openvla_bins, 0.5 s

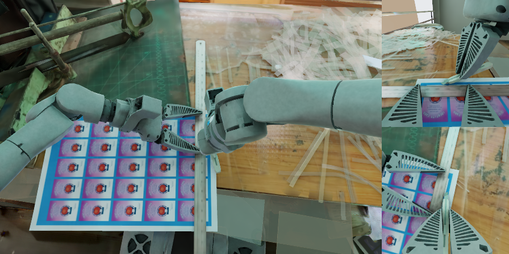R 56 49 805, -7 21 98, 98 -19 11, 14. L 18 12 840, 88 20 43, -3 93 -38, 103. Camera 802, -4 -39 -92

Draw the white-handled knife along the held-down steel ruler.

127 144 122 128 128 128 0 128 128 128 128 128 128 218
